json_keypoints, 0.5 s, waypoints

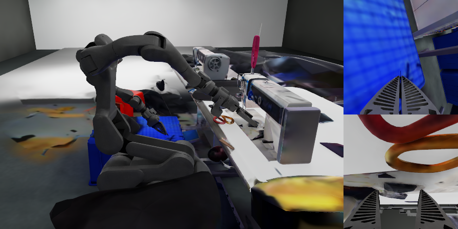R 777 -74 21, 82 2 -58, -3 100 -1, 102. L 250 492 -327, 64 9 -76, 77 -15 62, 1. Camera 518 -1419 529, -11 93 -34, 99 11 0
{"right": {"points": [679.6, -76.2, 90.3, 779.4, -134.9, 21.6, 775.4, -12.8, 20.1]}, "left": {"points": [173.7, 481.0, -235.4, 258.4, 490.6, -320.5, 242.4, 493.8, -333.5]}}

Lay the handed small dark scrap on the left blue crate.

{"right": {"points": [680.6, -75.8, 85.7, 780.3, -130.6, 15.9, 775.6, -14.2, 15.2]}, "left": {"points": [167.9, 480.2, -232.9, 258.5, 488.9, -313.2, 230.9, 494.3, -335.7]}}
